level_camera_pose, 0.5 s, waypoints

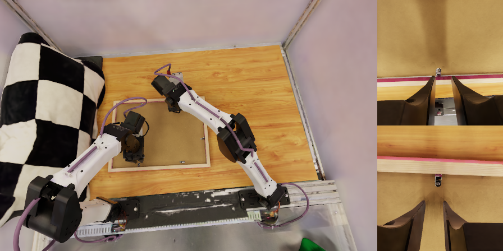R -59 813 362, -2 90 43, 100 -2 9, 22. L -218 801 117, 0 100 -1, 100 0 5, 20. Camera 844, -1 95 32, 100 1 0
R485703340498590543600498509022 L446700279500600499600500505020

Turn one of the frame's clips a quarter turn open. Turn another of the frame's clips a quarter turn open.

R486698345497587548600499508023 L445701279499600498600501505021
